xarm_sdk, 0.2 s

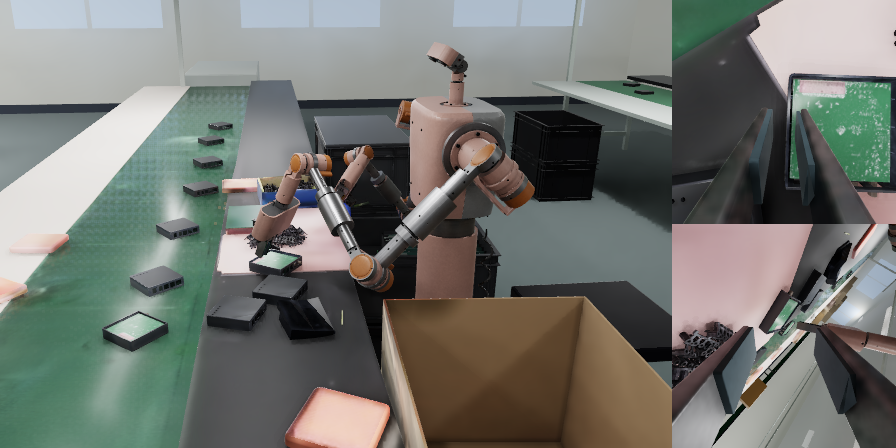R 349 -97 114, 51 75 -42, -26 60 76, 40. L 557 131 77, 35 -25 -90, -57 -82 1, 14. Camera 524 1712 729, -10 -93 -34, -99 11 0
right.set_servo_cartesian([349.0, -97.3, 114.0, 118.9, 30.1, 161.0])
right.set_gripper_position(440)
left.set_servo_cartesian([557.4, 130.6, 76.8, 179.5, -25.3, -34.6])
left.set_gripper_position(158)

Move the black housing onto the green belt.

right.set_servo_cartesian([349.0, -97.4, 114.0, 118.9, 30.1, 161.0])
right.set_gripper_position(436)
left.set_servo_cartesian([555.9, 130.6, 60.9, 179.5, -25.5, -34.8])
left.set_gripper_position(153)
